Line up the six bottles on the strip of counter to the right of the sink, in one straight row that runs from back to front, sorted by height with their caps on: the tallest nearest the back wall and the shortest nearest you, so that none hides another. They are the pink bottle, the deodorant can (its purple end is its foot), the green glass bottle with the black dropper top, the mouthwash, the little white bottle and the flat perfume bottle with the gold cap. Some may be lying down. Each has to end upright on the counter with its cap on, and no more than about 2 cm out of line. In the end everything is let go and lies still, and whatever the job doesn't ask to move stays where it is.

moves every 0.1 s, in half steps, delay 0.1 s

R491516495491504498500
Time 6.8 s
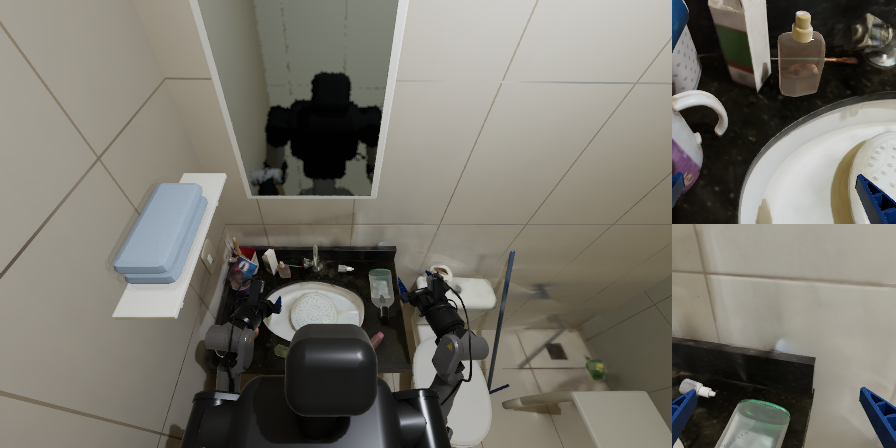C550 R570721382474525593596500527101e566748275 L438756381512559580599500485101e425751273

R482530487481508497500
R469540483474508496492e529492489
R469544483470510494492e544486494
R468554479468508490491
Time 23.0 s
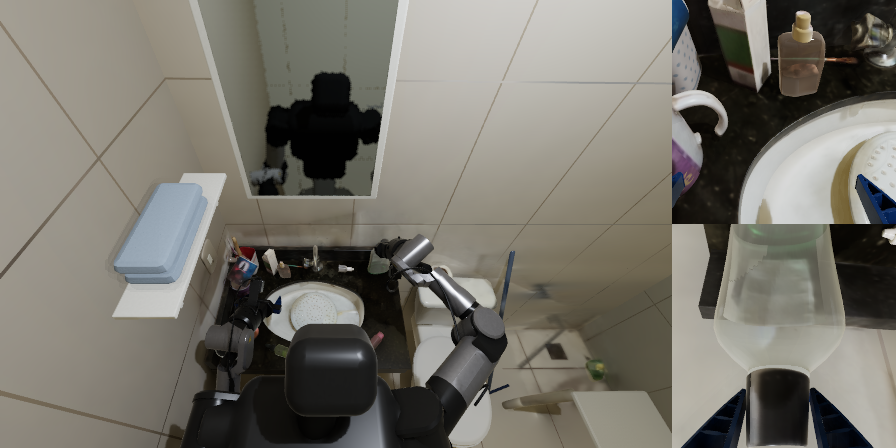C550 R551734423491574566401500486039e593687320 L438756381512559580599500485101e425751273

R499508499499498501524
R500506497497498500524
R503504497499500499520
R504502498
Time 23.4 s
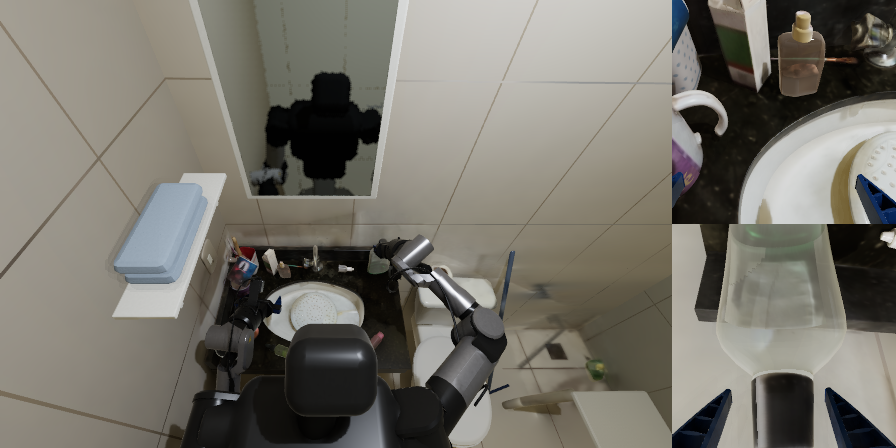C550 R551735424490574566401500485059e593688320 L438756381512559580599500485101e425751273

R501504499
R503504497
R503504497
R501504499
R503502500
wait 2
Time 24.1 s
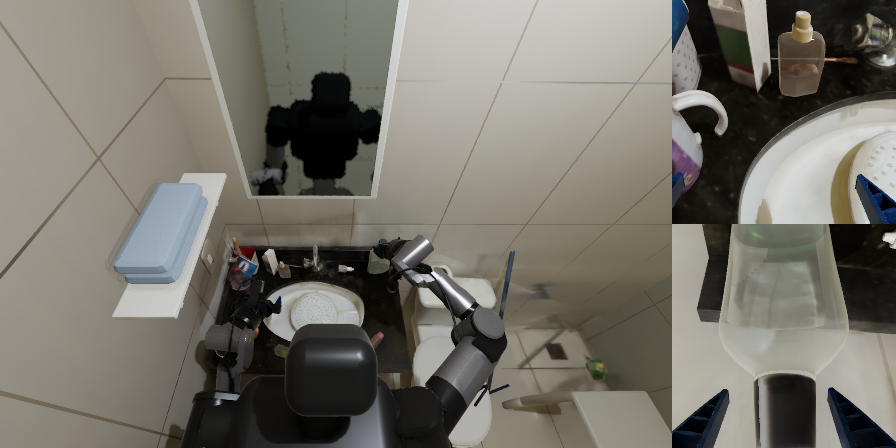C550 R551735423491574566401501485061e593688320 L438756381512559580599500485101e425751273

hold
R499486483493506507500
R500470467489512515500
R494458459488518519500
R488466448484520521500
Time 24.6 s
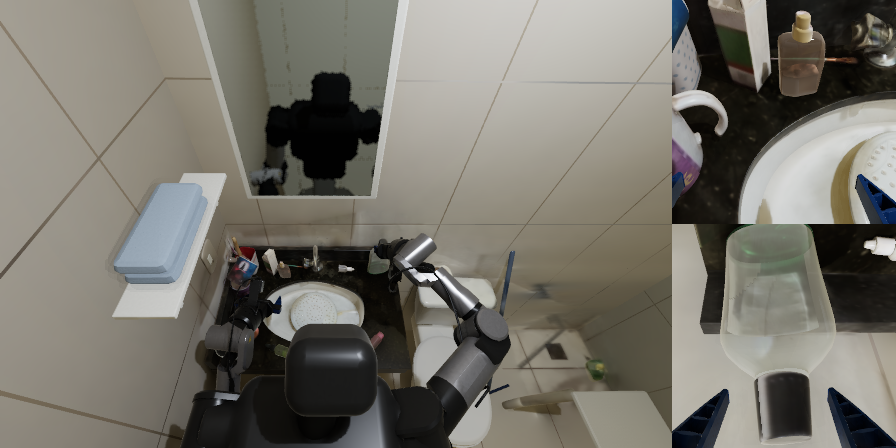C550 R551733418489578562401493492061e594686319 L438756381512559580599500485101e425751273

R479478443483520522500
R479486443484522523500
R475496442483520522512
R475504442481520524512
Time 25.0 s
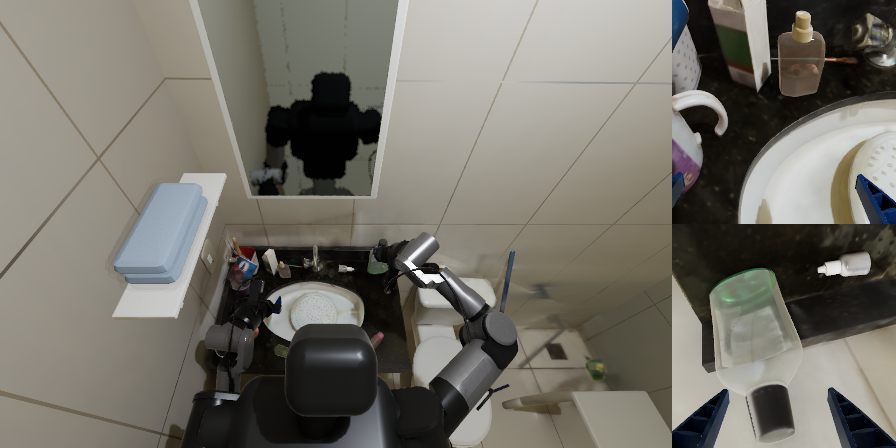C550 R547729406485584553404476511064e597683317 L438756381512559580599500485101e425751273

R470508443481520524507
R472512442481520521500e513486485
R469514442481518521500e513484485
R469512445483518522500
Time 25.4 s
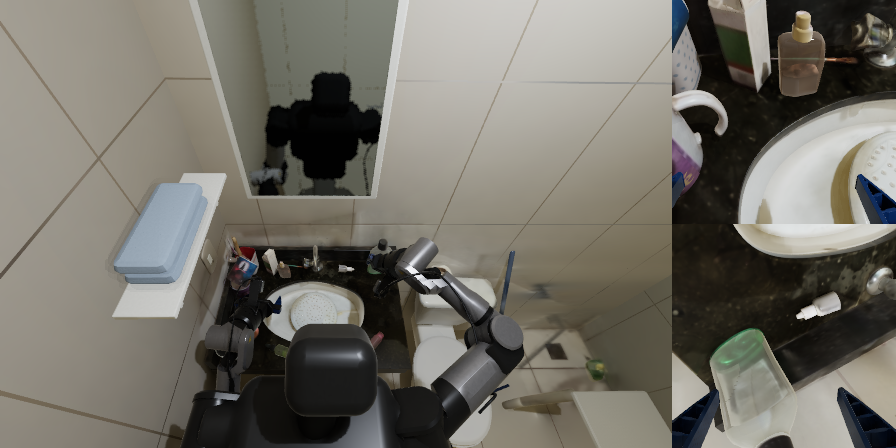C550 R540732392477588542413462532073e599682314 L438756381512559580599500485101e425751273

R466512445481520524500
R466514445480520522500
R463512445478518521500
R463510445478518521500
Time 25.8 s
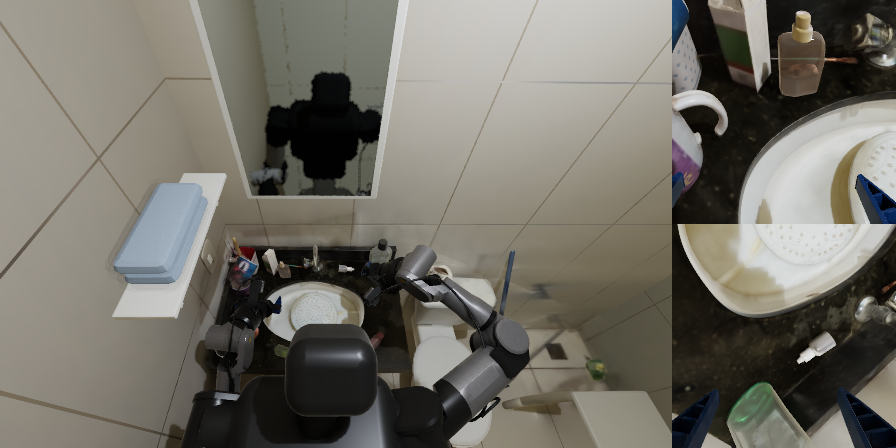C550 R533735380468589532427455551073e601682311 L438756381512559580599500485101e425751273

R462506447477518520500
R463506445475518518500
R462504444474518517500e503492497
R462502444472518515500e501490499
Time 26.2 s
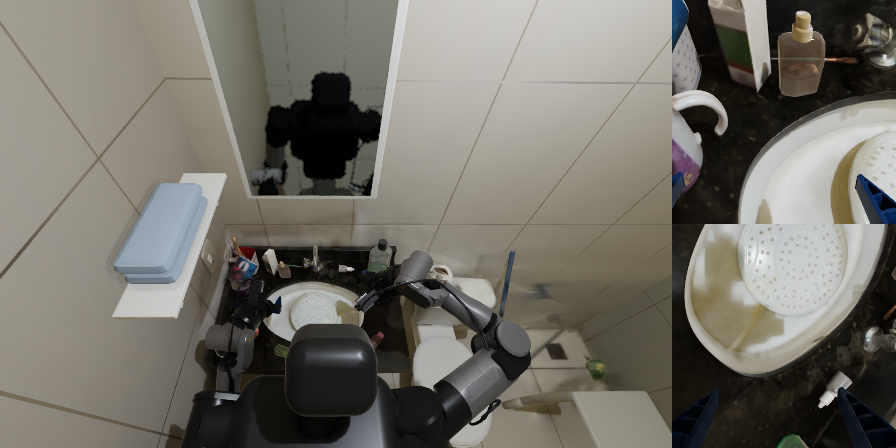C550 R526736370460589522440456567073e602683310 L438756381512559580599500485101e425751273

R465498446472516515500
R465498444472514515500
R466498442471514514500
R466498442469512513500
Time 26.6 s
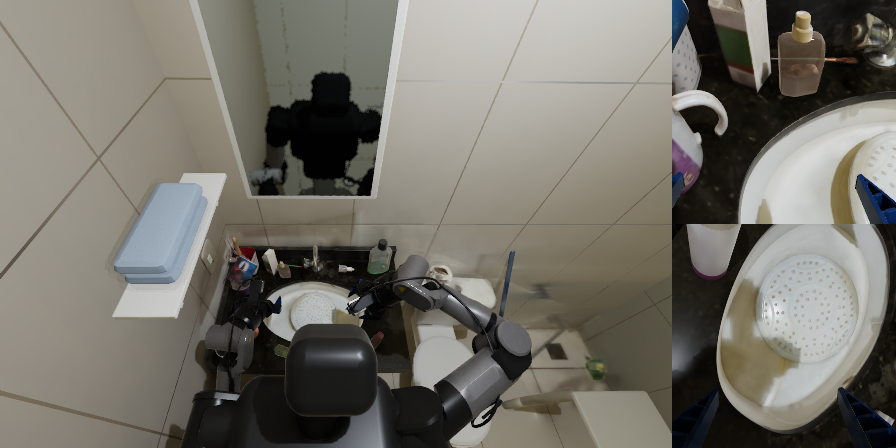C550 R518737356451587506455469584073e602683310 L438756381512559580599500485101e425751273

R465500441469512513500
R466502442471512511500
R479502467483508506500
R482504473485506508500
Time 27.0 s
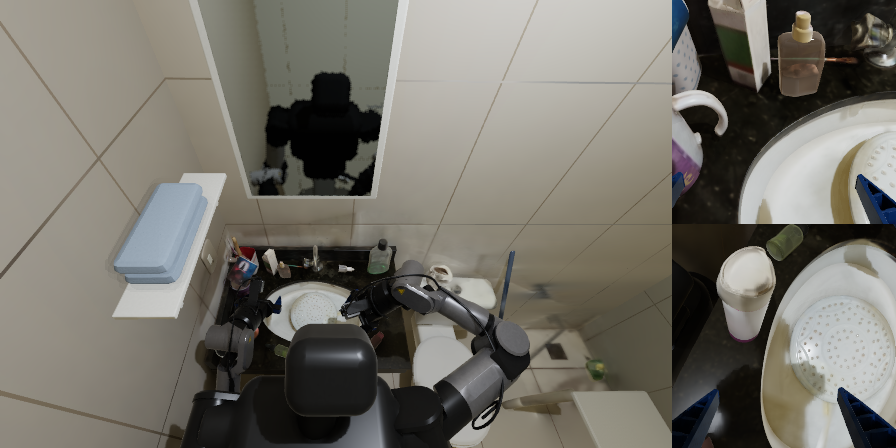C550 R512737346445583494464482592073e602684310 L438756381512559580599500485101e425751273

R479504467481508509500
R479506467480508507500
R486504479489506503500
R487504485492504503500
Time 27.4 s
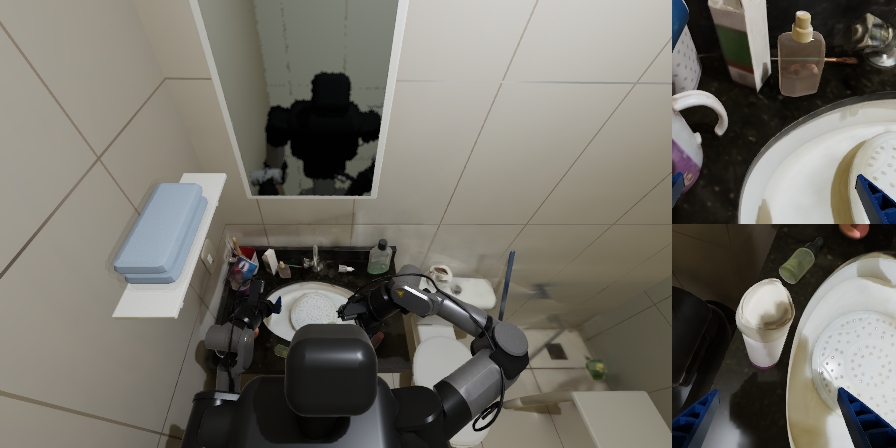C550 R509738341441580488469491595073e602686310 L438756381512559580599500485101e425751273

R488506486492504503500
R487508488492504503500
R488508489492502503500
R490506491494502503500
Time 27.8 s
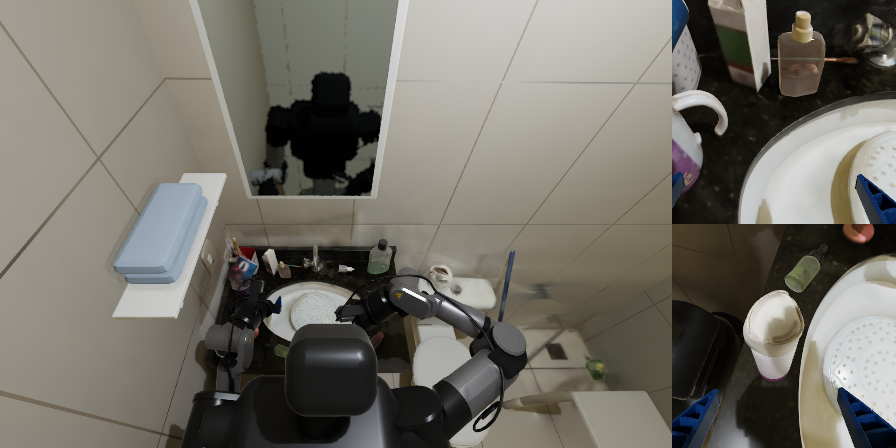C550 R506739338439578485472497596073e602687310 L438756381512559580599500485101e425751273

R491504495496502502500
R491504492496502502500
R491506492494502503500
R494504495
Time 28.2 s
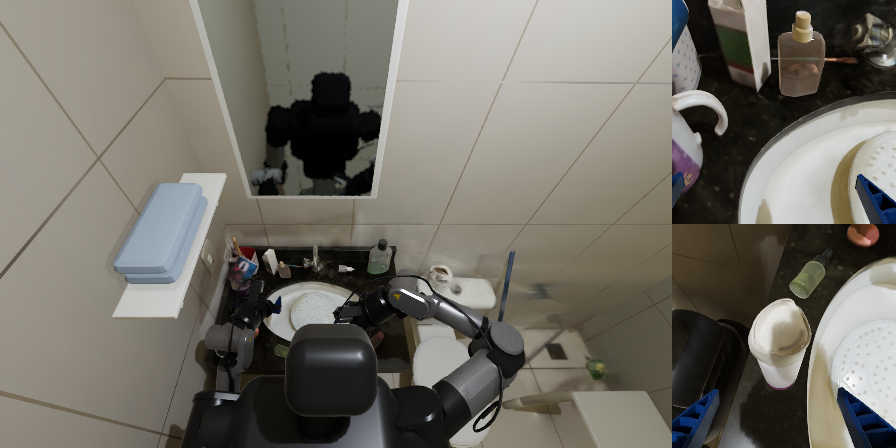C550 R505740336438576483474500596073e601688311 L438756381512559580599500485101e425751273

hold
hold
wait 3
R486516498
R471532496
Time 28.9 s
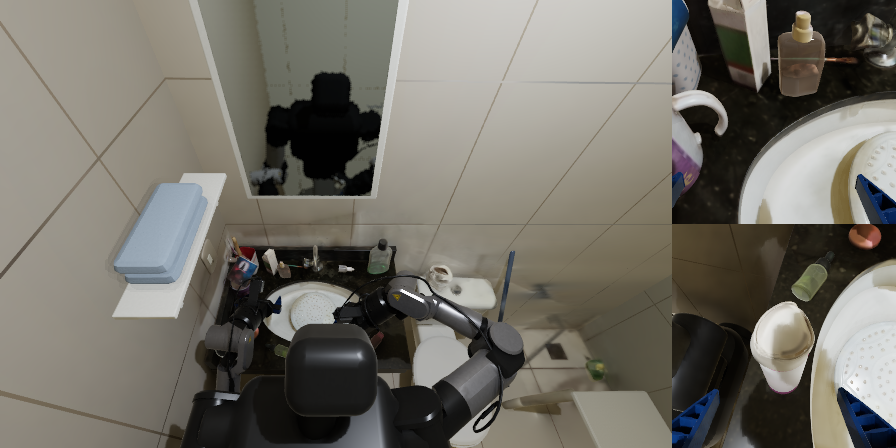C550 R504741336437576483474500597073e601689311 L438756381512559580599500485101e425751273

R463542488
R461546486
R464542486
R468538487
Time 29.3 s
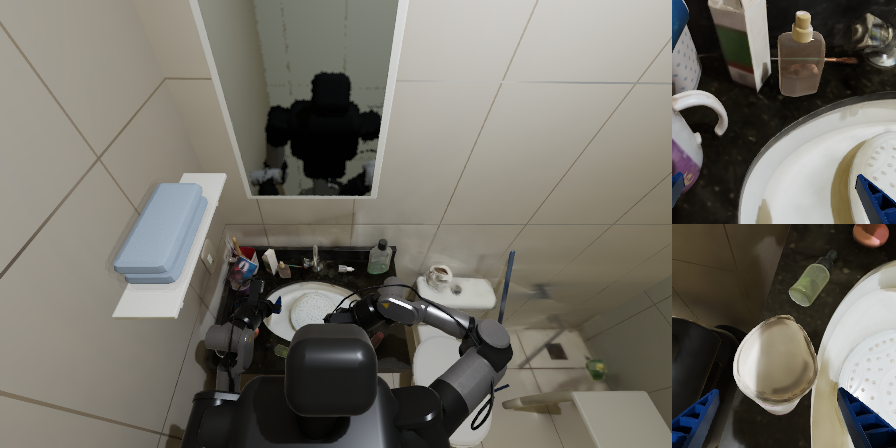C550 R497749335437576483474500597073e597695314 L438756381512559580599500485101e425751273

R474532490501500499486
R480526492501500499486
R488512495500500500460
R497502497500500500460
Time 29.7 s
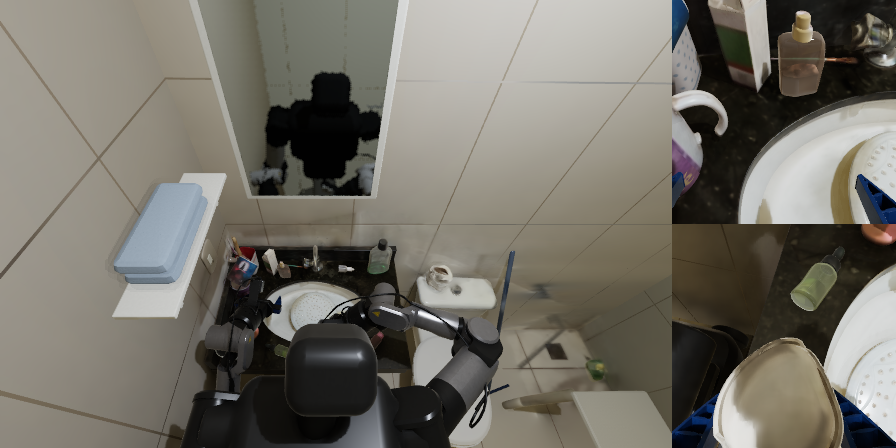C550 R492755333438576483474500597047e594699316 L438756381512559580599500485101e425751273

R500500500500500500460
R500500500500500500460
R500500500500500500460
R500500500500500500460
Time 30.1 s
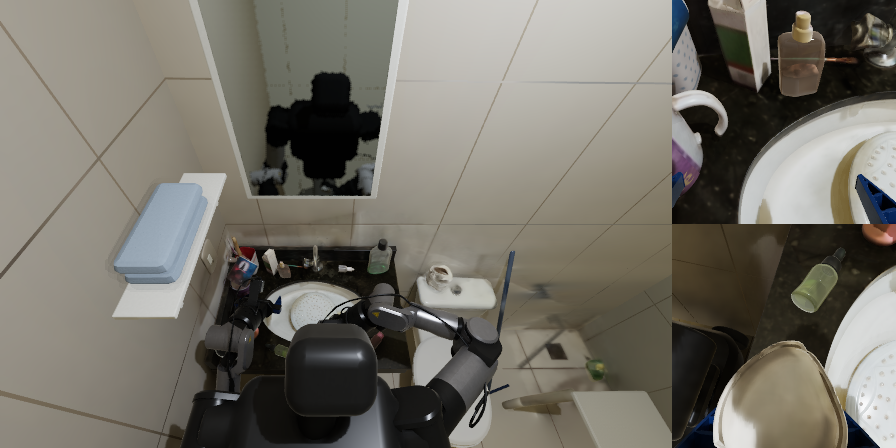C550 R492755333438576483474500597044e594699316 L438756381512559580599500485101e425751273

R500482500
R500464500
R500444503
R502436504e499482507
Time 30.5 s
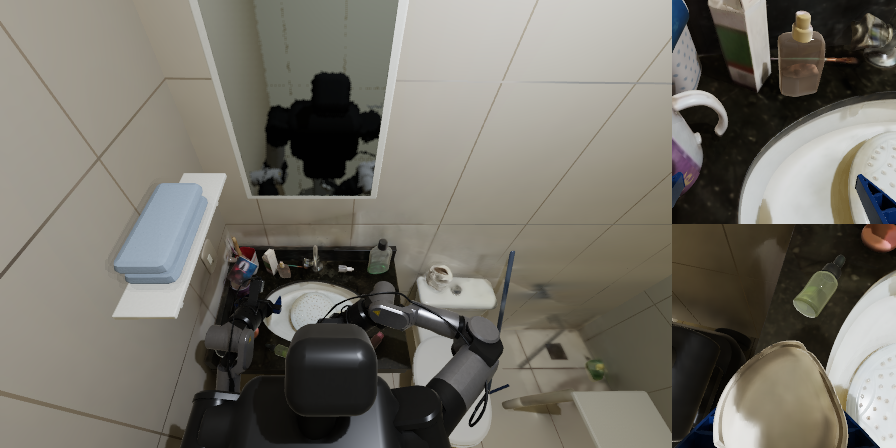C550 R492751332438576483474501597044e594697317 L438756381512559580599500485101e425751273

R500458506e499494504
R497484503
hold
hold
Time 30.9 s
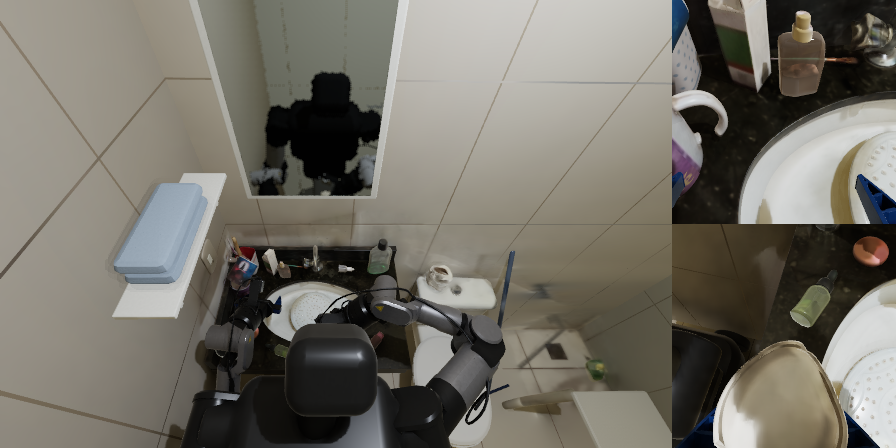C550 R492744333438576483474500597044e595695317 L438756381512559580599500485101e425751273

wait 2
R511492515500510500490
R523486531499522499490
R535490548501530499490
R539498555501532499490
R544504556501530499490
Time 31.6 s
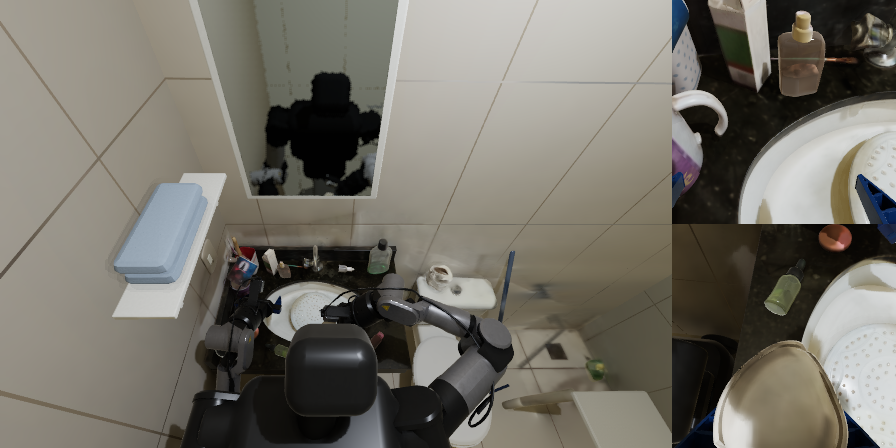C550 R497742340436577493490500600044e598692314 L438756381512559580599500485101e425751273

R544506556501530499490
R544508556500530497490
R544510556500530497490
R542508557500532497490
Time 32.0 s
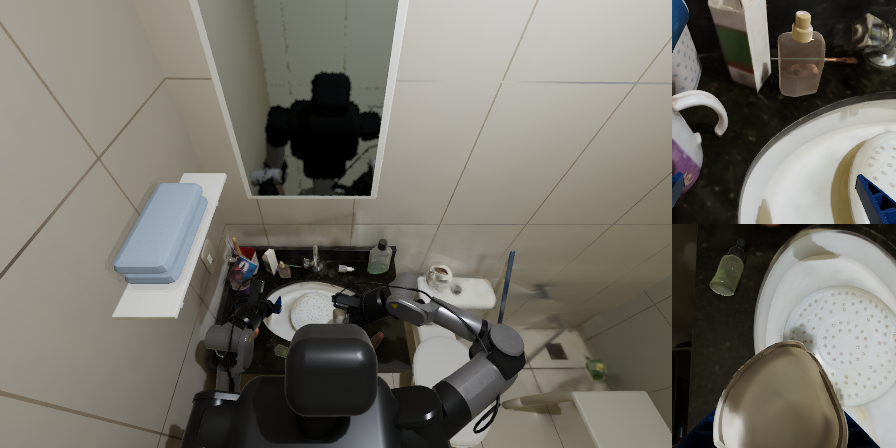C550 R506744353438578509515500599044e603690309 L438756381512559580599500485101e425751273

R544508556499534499490e509504484
R544508556499534499490e508506485
R544508556499536499490
R544502556499536499490
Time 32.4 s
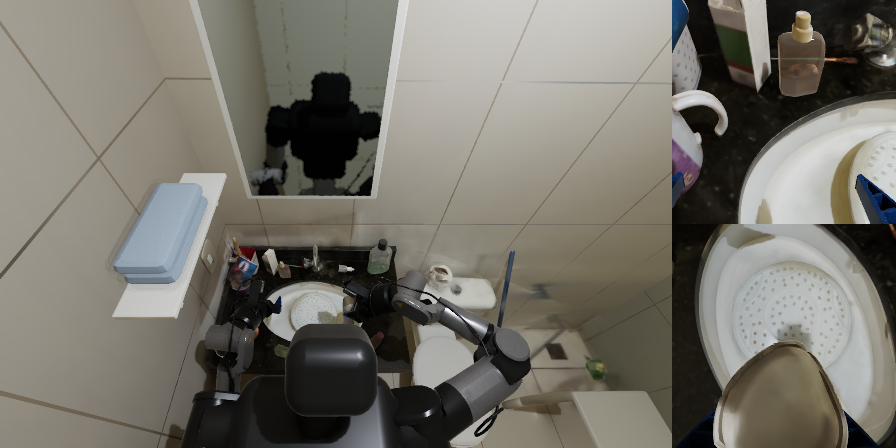C550 R515746364443579523539501592044e604689306 L438756381512559580599500485101e425751273

R542500555500534500490
R544500556501532499490
R545502554501530499490
R545500554503528500490
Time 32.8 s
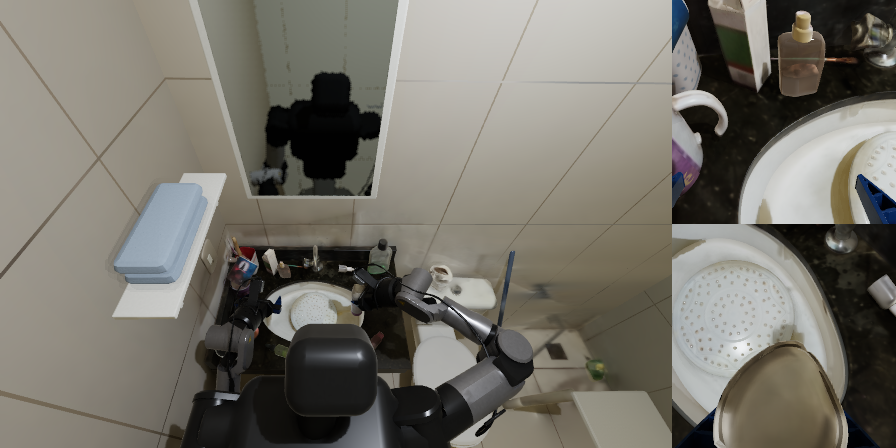C550 R524746376451579536560501580044e605688305 L438756381512559580599500485101e425751273

R545500554503528500490
R545502554501528501490
R544502553501528501490
R542502555503528500490
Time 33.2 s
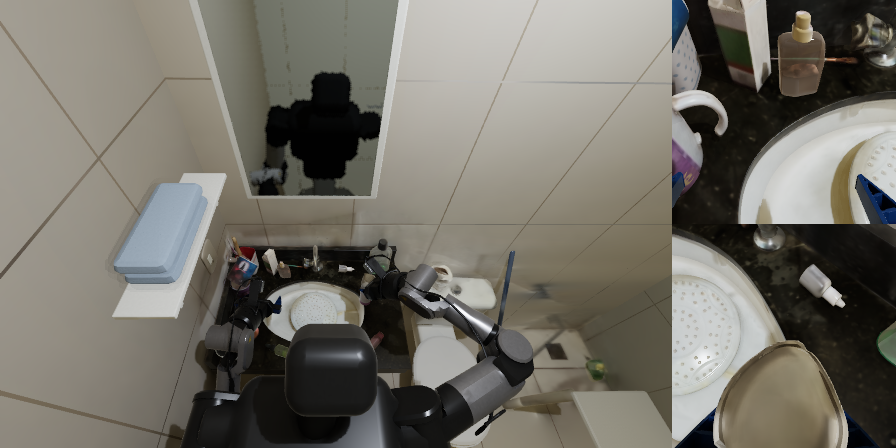C550 R533746387459578547576501565044e605689306 L438756381512559580599500485101e425751273

R542504555503528500490e491520510
R542508552501528501490e489524512
R542512552501530501490
R539516546501528501490
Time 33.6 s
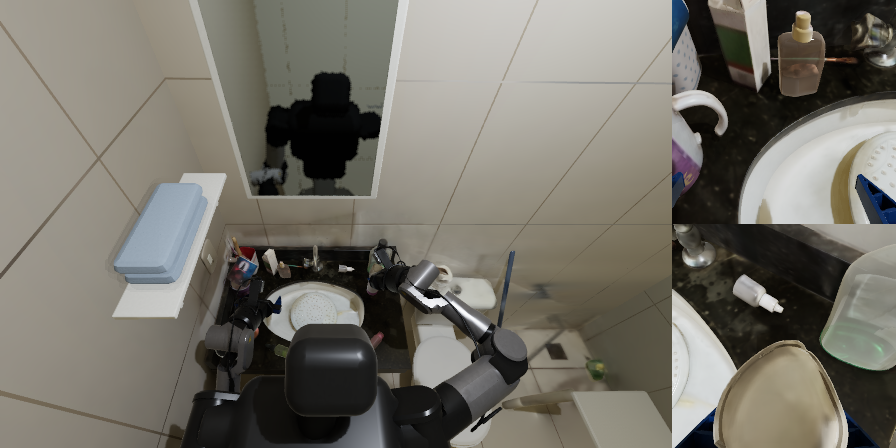C550 R541747397468578555587500550044e603692307 L438756381512559580599500485101e425751273

R530516538501524501490
R524514530500520500490
R512508516500510500490
R506510511501506499490
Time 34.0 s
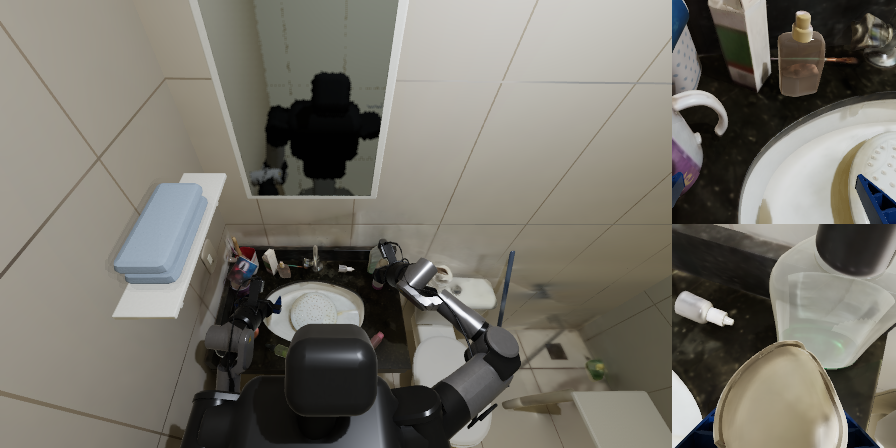C550 R547751404477577559594501535044e601695310 L438756381512559580599500485101e425751273

R508516512501508499490
R508518510500508500490
R507516507500506500490
R506512505500504500490
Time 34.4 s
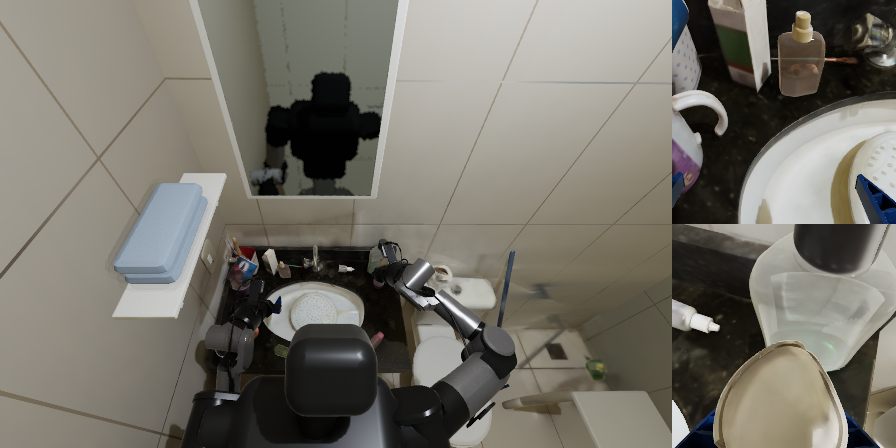C550 R549753406481577561595500530044e600696311 L438756381512559580599500485101e425751273

R504512504500504500490
R506510505501506501490
R503512506
R503506503500502500525
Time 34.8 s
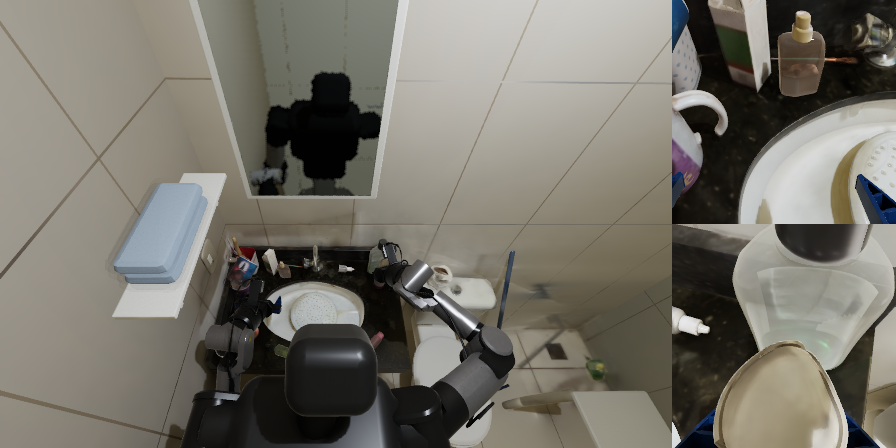C550 R550755407482576562596500527044e599698311 L438756381512559580599500485101e425751273

R503502500499502499525
R501502499499500499520
hold
hold
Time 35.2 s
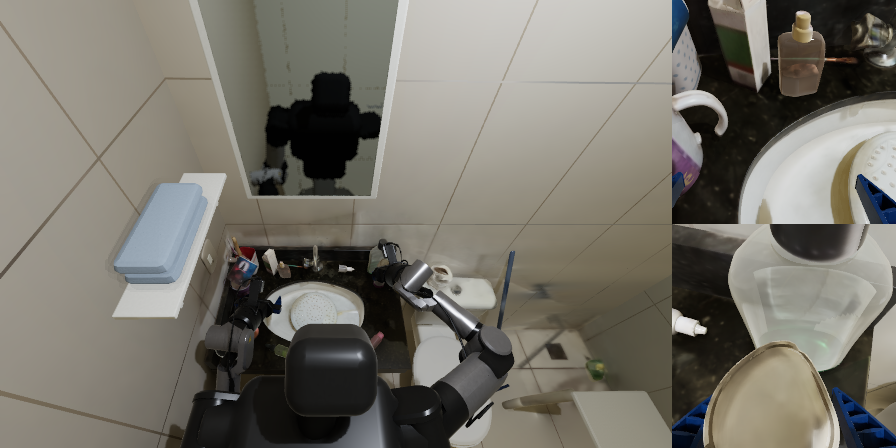C550 R550755407483577562596500526067e599698311 L438756381512559580599500485101e425751273

hold
hold
R503484484492506500500
R508468467482514502500
R509460457478518504500
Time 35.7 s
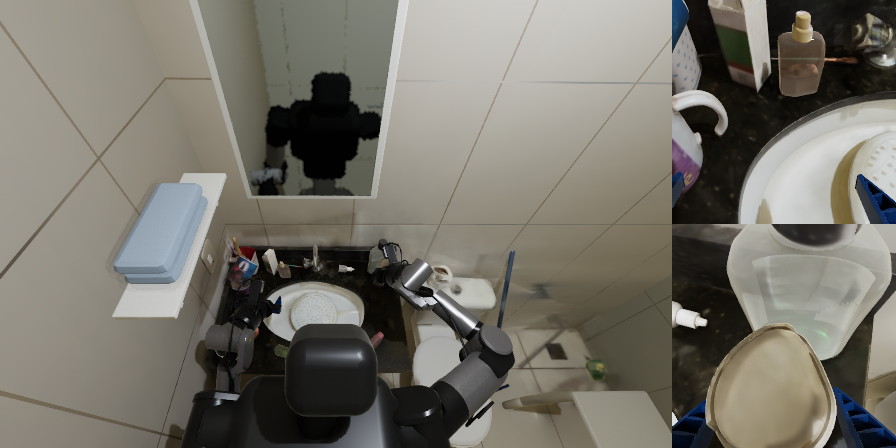C550 R550754404485580558597502523067e599697311 L438756381512559580599500485101e425751273

R509468449475520504500
R509482443472522504500
R507492442470522503500
R504502442470522503493
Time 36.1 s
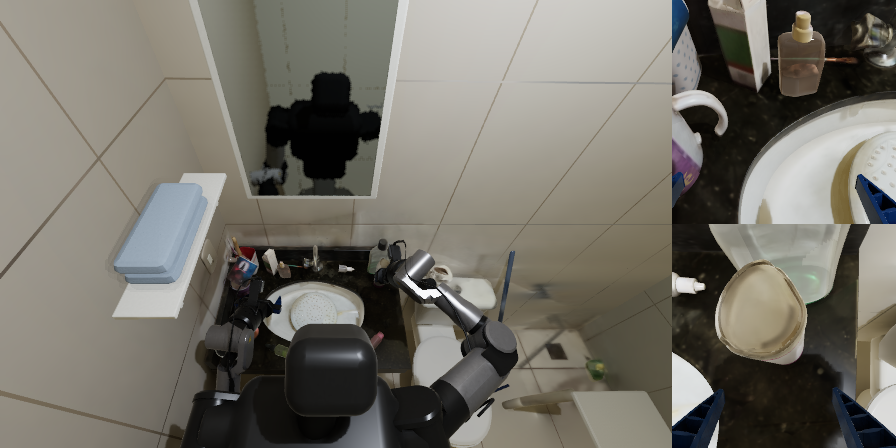C550 R553750391490591540600509504067e599691313 L438756381512559580599500485101e425751273

R503508443469522504493
R501514442469520504500e496476510
R503516443469520504500e496472510
R507516447468520503500
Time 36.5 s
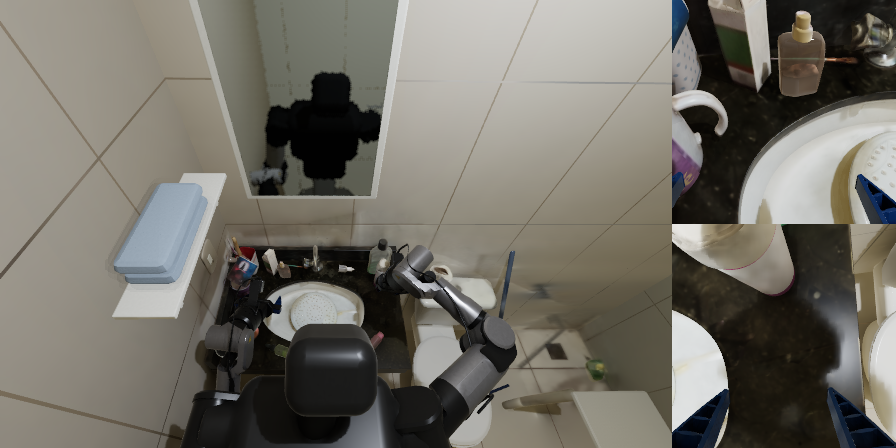C550 R552753378491598519598512486060e597689315 L438756381512559580599500485101e425751273

R505516447468520503500
R500516449466518504500
R499514450465516506500e489470515
R501506457466516504500
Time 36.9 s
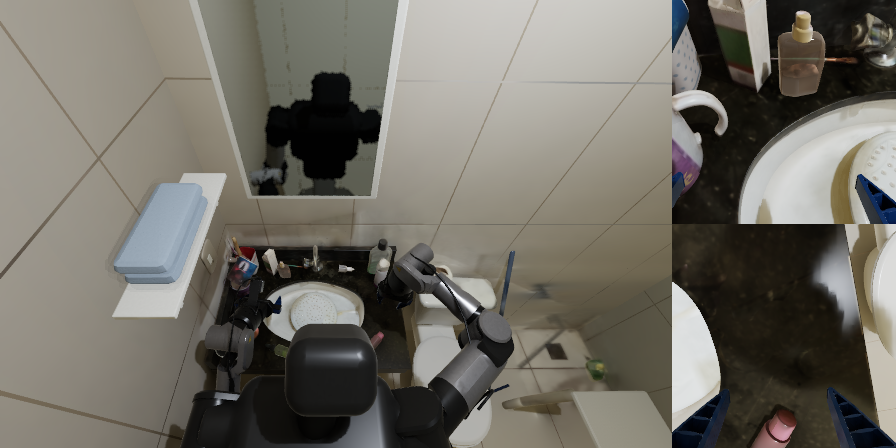C550 R552757366488599494595510471060e595685318 L438756381512559580599500485101e425751273

R505502464466516504500
R500498465465516506500
R499496469466516504500
R496498472470520503500
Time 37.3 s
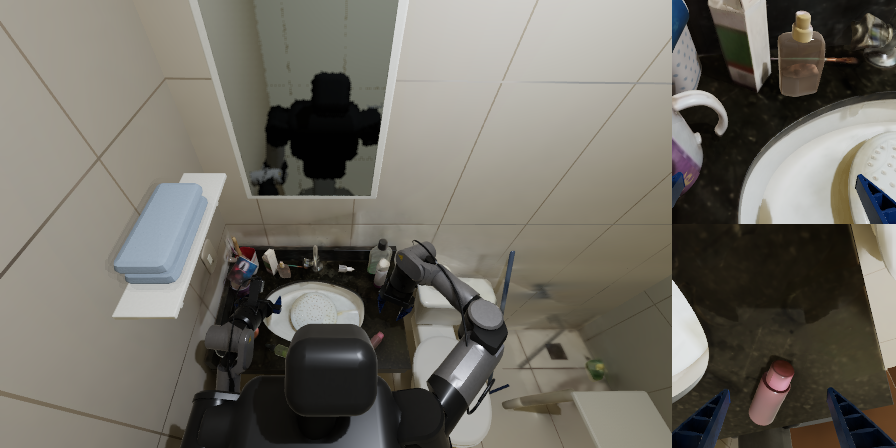C550 R551756358480594471590506458060e592680322 L438756381512559580599500485101e425751273

R493502472473526503500
R489512471478530507500
R487518472483528506500
R495514479489518503500e505494494
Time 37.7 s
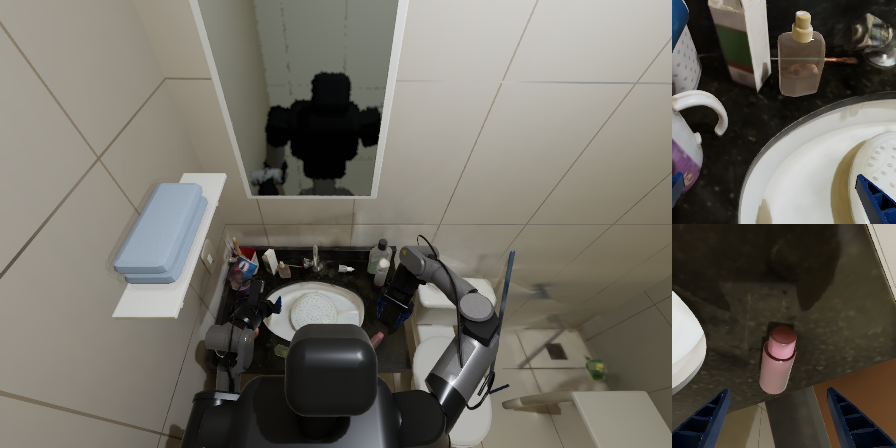C550 R548757353471588462581502442060e589678323 L438756381512559580599500485101e425751273

R495514485492512503500e501486499
R498514490496510502500
R498514490496508502500
R495512490496506502500
